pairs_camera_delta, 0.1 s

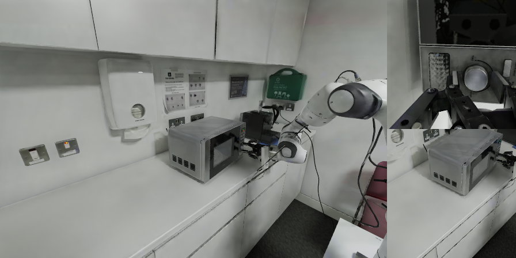R 340 125 1051, -76 -7 65, -11 -97 -23, 45. Camera 534, -1 -95 -31

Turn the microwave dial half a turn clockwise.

position x=+0 y=-1 z=-1 grip=-1
